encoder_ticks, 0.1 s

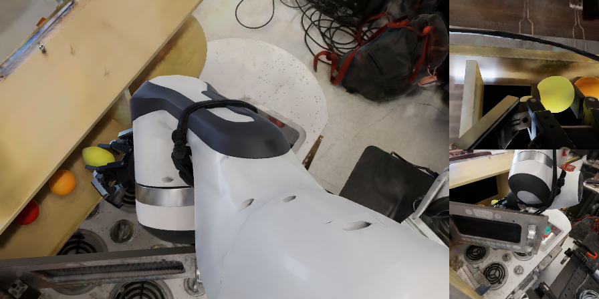R joints 44 38 -37 -116 156 152 -140, 698 76 271, 81 17 -56, -21 98 -1, 36. Camera 363 206 970, 23 -34 -91, -82 -57 0
2545,2476,1623,731,3825,3778,450,36

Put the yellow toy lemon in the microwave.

2555,2499,1611,748,3818,3776,476,0
